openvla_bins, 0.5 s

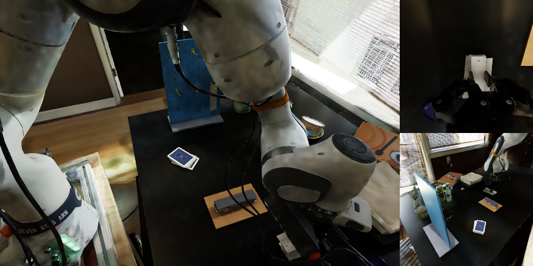R 261 283 581, 2 76 65, -36 -60 72, 31. Camera 626, -2 -76 -65

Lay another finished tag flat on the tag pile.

128 128 128 128 128 128 61
